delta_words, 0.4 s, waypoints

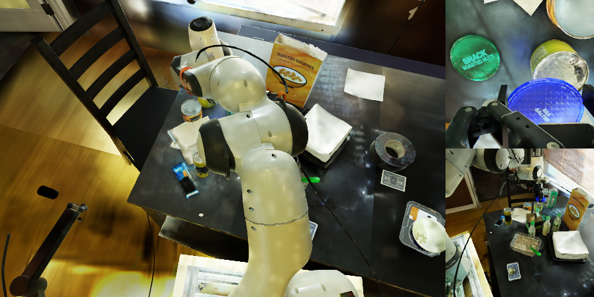R -46 905 743, 6 99 12, -91 0 42, 82. Camera 1035, 0 89 46, 100 0 0

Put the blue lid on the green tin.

R left 3 down 1 away 11 cw 2 close 11
